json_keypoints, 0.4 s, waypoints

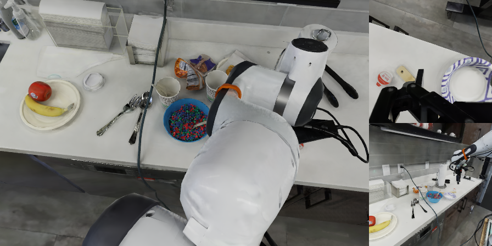R 457 -324 179, -25 -6 -97, -21 98 -1, 88. Camera 162 -67 915, 45 1 -89, 2 -100 0
{"arm": {"points": [486.7, -317.2, 295.5, 468.2, -377.2, 179.8, 445.3, -271.4, 179.2]}}

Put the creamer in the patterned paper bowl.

{"arm": {"points": [527.1, -445.3, 217.5, 507.7, -497.1, 98.1, 538.2, -393.2, 97.1]}}
